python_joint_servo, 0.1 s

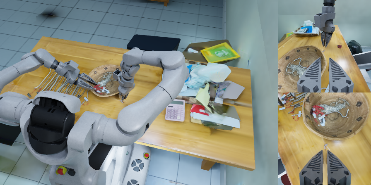R joints 31 -32 -119 -103 105 -55 -7, 449 -41 59, 5 18 -98, 88 -47 -4, 14. L joints 54 72 28 -104 -37 10 -66, 437 142 140, 6 -79 -61, -100 -7 0, 31. Camera -274 -334 1150, 58 15 -80, 25 -97 -1
right.servo_j([0.542, -0.558, -2.079, -1.790, 1.830, -0.952, -0.121])
right.gripper.move(0.014)
left.servo_j([0.935, 1.265, 0.484, -1.807, -0.652, 0.174, -1.152])
left.gripper.move(0.031)

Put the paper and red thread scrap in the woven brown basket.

right.servo_j([0.536, -0.477, -2.073, -1.725, 1.883, -0.991, -0.155])
left.servo_j([0.953, 1.294, 0.468, -1.797, -0.673, 0.151, -1.161])
left.gripper.move(0.033)
